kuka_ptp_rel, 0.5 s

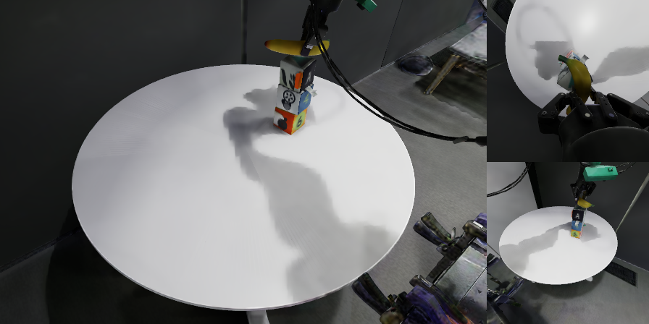R joints 2 52 -31 -69 43 116 -88, 761 -191 272, 18 20 -96, -79 61 -2, 33. Camera 215 473 679, 55 -45 -70, -64 -77 1

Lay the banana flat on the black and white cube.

PTP_REL {A1 -0.23, A2 0.29, A3 0.16, A4 0.27, A5 0.19, A6 -0.02, A7 -0.16}
GRIP(0.3)
